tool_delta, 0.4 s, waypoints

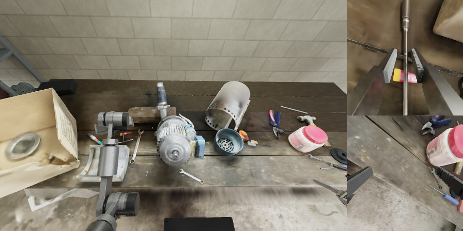R 614 547 119, 0 82 57, 79 -36 50, 92. L -290 684 398, -13 90 41, 95 0 31, 22. Camera 701, 2 81 59, 100 -2 0

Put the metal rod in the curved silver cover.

R500500500500500500500 L499500503500500500499
